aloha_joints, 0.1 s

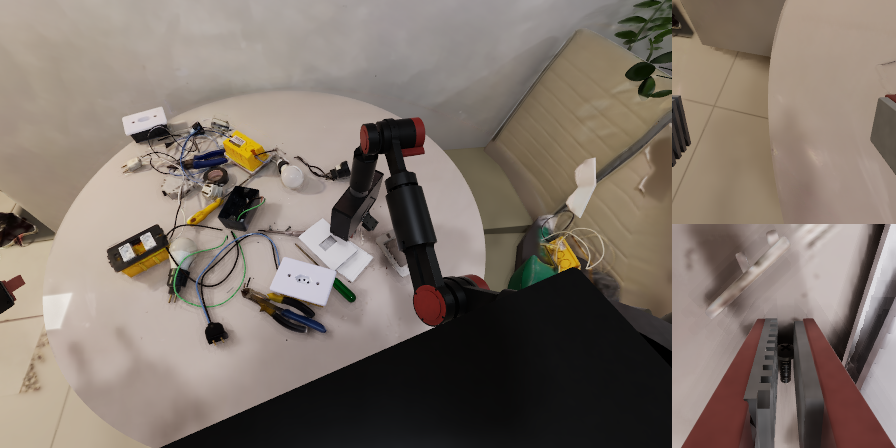R joints 134 -110 -73 -72 -25 108 135, 489 -223 13, 6 4 -100, -59 80 0, 6. L joints -91 -81 96 -132 -3 83 -11, 541 448 131, 76 -1 -65, -1 -100 1, 70. Torso joints 554. Base. Head -22 55. Camera 104 -25 658, 53 -22 -82, -38 -93 0
[-1.580, -1.406, 1.671, -2.310, -0.047, 1.447, -0.185, 1.00, 2.337, -1.922, -1.271, -1.261, -0.439, 1.885, 2.351, 0.08, 0.554, 0.000, 0.000, 0.000, -0.384, 0.958]

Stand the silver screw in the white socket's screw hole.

[-1.580, -1.406, 1.671, -2.310, -0.047, 1.447, -0.185, 1.00, 2.379, -1.937, -1.284, -1.324, -0.463, 1.995, 2.346, 0.06, 0.554, 0.000, 0.000, 0.000, -0.383, 0.956]
